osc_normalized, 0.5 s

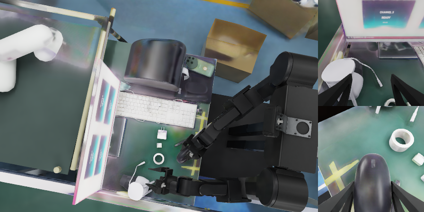R 273 154 68, 36 55 -75, 83 -55 0, 55. L 429 280 191, 91 1 -42, 1 -100 0, 62. Camera 424 126 1260, 2 -15 -99, -98 -19 1

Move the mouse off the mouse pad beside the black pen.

[0.026, 0.132, -0.143, -0.005, 0.006, 0.034, 0.70, 0.000, 0.000, 0.000, 0.000, 0.000, 0.000, -0.24]
